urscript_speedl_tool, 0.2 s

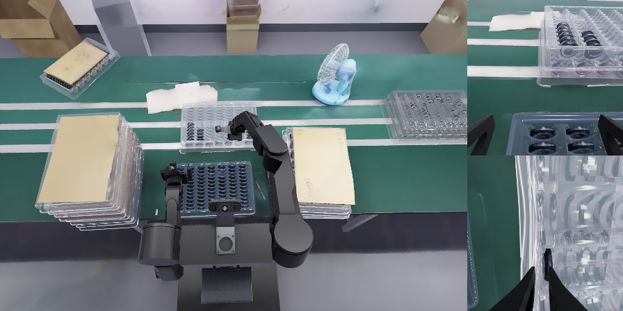R 1 1258 751, -27 96 10, -5 -12 99, 13. L -257 1254 580, -2 38 92, 100 -2 3, 97. Camera 1360, 1 89 46, 100 -1 0

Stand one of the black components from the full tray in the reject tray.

speedl(in_tool([0.010, 0.033, -0.055, -0.01, 0.02, 0.00]), a=5) # right
rq_move(224) # right
speedl(in_tool([0.000, 0.000, 0.000, 0.00, 0.00, 0.00]), a=5) # left
rq_move(29) # left
